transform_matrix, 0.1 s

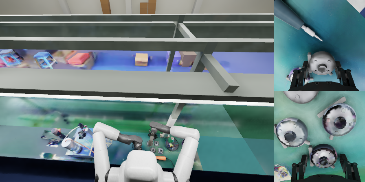R 385 -127 15, 1 -1 -100, 25 97 -1, 65. L 231 33 35, -1 -2 -100, -59 81 -1, 53. Camera -44 9 1203, 69 4 -72, 5 -100 -1
right matrix: -0.969 0.245 0.010 0.385 0.245 0.969 -0.012 -0.127 -0.013 -0.009 -1.000 0.015; gripper: 0.065
left matrix: -0.810 -0.586 -0.005 0.231 -0.586 0.810 -0.016 0.033 0.013 -0.010 -1.000 0.035; gripper: 0.053

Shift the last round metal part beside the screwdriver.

right matrix: -0.969 0.245 0.011 0.385 0.245 0.969 -0.013 -0.127 -0.014 -0.010 -1.000 0.015
left matrix: -0.810 -0.587 -0.009 0.230 -0.586 0.810 -0.014 0.033 0.015 -0.006 -1.000 0.029; gripper: 0.012
